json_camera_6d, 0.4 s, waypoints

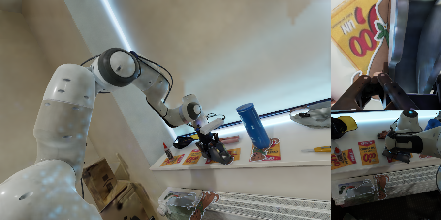R 264 238 747, 41 91 2, -86 40 -32, 54. Camera 400, -45 -89 -4
{"arm": {"position": [0.264, 0.238, 0.747], "rotation": [0.300, -0.116, -0.947, -0.860, 0.397, -0.321], "gripper": 0.054}}

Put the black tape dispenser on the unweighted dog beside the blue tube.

{"arm": {"position": [0.278, 0.228, 0.761], "rotation": [0.314, -0.115, -0.942, -0.838, 0.433, -0.332], "gripper": 0.014}}
